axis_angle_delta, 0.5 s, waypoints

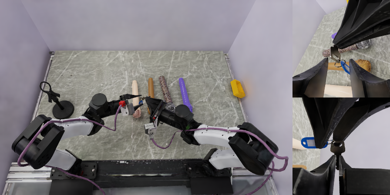R 261 -23 198, 48 87 -8, 9 4 100, 6. L 270 10 186, 31 -95 -2, -81 -25 -53, 37. Camera -181 9 964, 51 -3 -86, -2 -100 3

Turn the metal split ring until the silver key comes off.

right gripper: 0.0
left position: -0.4 0.3 -0.1; rotation: 0.22 -0.82 0.52 1.9; gripper: 3.7
